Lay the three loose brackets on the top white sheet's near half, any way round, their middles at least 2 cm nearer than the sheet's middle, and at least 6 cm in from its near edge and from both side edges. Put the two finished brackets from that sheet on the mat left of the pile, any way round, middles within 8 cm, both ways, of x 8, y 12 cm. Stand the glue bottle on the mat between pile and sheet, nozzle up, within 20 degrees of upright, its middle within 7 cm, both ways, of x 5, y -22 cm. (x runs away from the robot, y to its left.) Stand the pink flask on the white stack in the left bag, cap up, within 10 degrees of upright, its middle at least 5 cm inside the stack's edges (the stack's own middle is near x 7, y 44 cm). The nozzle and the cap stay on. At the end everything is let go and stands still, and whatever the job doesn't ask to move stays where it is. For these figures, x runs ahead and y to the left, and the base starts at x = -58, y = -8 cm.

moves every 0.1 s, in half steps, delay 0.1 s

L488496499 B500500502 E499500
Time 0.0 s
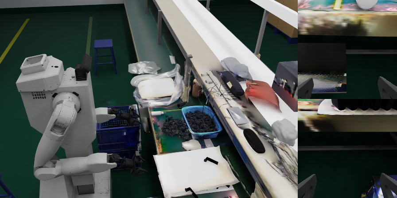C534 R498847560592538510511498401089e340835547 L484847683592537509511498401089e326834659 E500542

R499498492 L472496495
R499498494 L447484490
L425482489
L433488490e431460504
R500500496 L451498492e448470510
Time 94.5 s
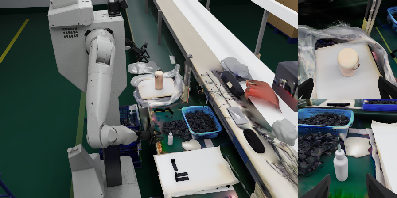C534 R524807591593527526527500404050e437725500 L502755764580560491488501401089e360729724 E495564

hold
hold
hold
hold
hold
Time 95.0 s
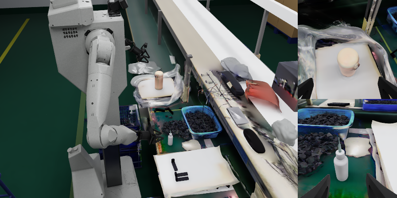C534 R524807591593527526527500404050e437725499 L502755764580560491488501401089e360729724 E495564

hold
hold
hold
hold
hold
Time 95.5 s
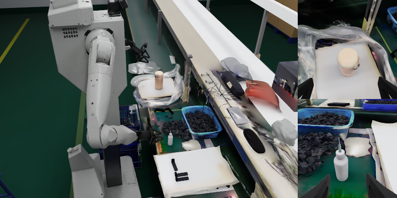C534 R524807591593527526527500404050e437725500 L502755764580560491488501401089e360729724 E495564

done
